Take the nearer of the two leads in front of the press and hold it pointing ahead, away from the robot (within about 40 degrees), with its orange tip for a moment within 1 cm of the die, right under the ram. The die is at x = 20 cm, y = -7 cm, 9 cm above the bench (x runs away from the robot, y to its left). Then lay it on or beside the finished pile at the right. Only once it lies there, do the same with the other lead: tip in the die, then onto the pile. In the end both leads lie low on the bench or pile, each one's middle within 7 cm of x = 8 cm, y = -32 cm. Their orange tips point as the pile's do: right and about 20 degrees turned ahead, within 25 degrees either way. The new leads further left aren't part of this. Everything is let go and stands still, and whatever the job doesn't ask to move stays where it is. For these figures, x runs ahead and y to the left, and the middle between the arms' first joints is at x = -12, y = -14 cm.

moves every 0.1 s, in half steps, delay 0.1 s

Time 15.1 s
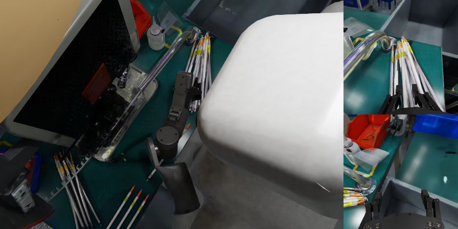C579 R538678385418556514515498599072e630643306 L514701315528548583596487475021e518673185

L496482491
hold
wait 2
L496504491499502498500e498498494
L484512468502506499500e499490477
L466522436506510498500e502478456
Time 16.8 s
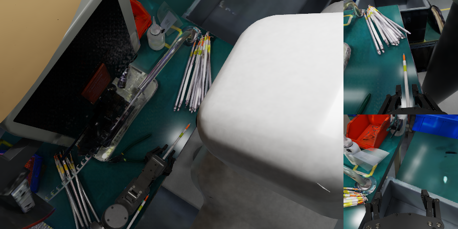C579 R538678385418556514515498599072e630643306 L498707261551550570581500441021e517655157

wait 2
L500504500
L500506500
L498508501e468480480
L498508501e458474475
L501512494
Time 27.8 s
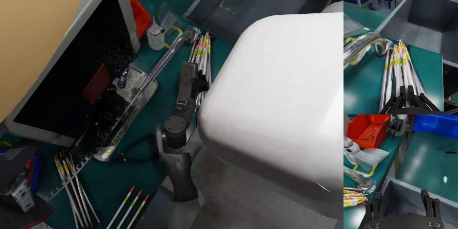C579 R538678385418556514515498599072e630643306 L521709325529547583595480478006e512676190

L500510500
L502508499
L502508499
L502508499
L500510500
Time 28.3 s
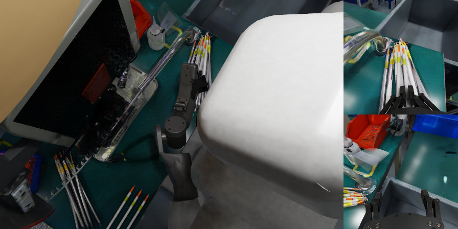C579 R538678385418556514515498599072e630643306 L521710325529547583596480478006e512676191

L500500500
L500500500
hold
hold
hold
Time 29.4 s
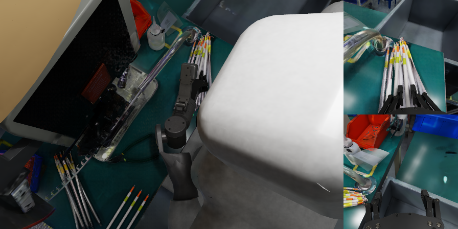C579 R538678385418556514515498599072e630643306 L521710325529548583595480478016e512675189

L494442476503500501505
L488424453
L486422435502500499515
L485426426502500499515
L490460452500500500510
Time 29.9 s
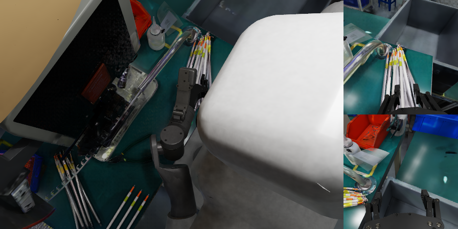C579 R538678385418556514515498599072e630643306 L518693313529547584596481478033e511673182

L499488484
L503500498
hold
hold
hold
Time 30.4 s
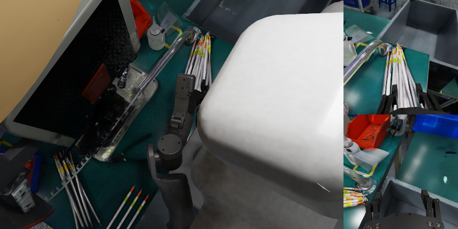C579 R538678385418556514515498599072e630643306 L517692311529547584596481478035e510671178

hold
hold
hold
hold
hold
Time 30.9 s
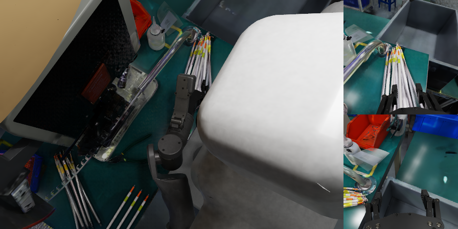C579 R538678385418556514515498599072e630643306 L518692311529547583596481478035e510671178

hold
hold
hold
hold
hold
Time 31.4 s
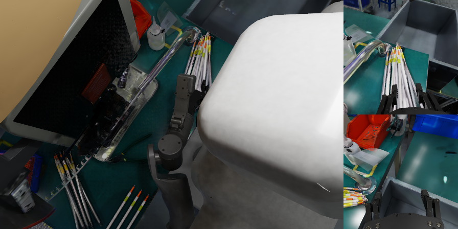C579 R538678385418556514515498599072e630643306 L518692311529547583596481478035e510671178

done
